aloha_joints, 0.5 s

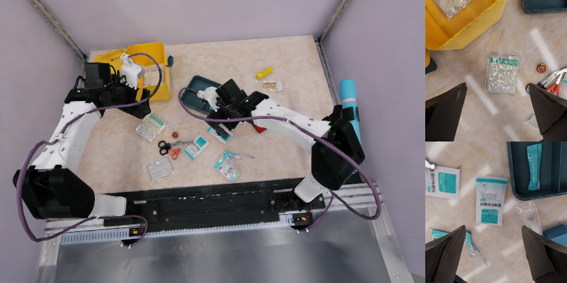R joints 37 97 70 -34 -6 -11, 299 -65 87, 30 37 -88, 77 -64 -1, 85. L joints -3 89 73 -40 19 24, 374 246 155, 51 -35 -78, -54 -84 2, 92. Camera -36 -3 840, 34 -1 -94, -8 -100 -2
[-0.060, 1.548, 1.275, -0.692, 0.330, 0.416, 1.00, 0.651, 1.698, 1.215, -0.597, -0.098, -0.195, 0.92]

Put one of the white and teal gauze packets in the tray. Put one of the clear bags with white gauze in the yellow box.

[-0.047, 1.525, 0.997, -0.476, 0.399, 0.540, 1.00, 0.687, 1.739, 1.109, -0.435, -0.043, -0.099, 0.93]
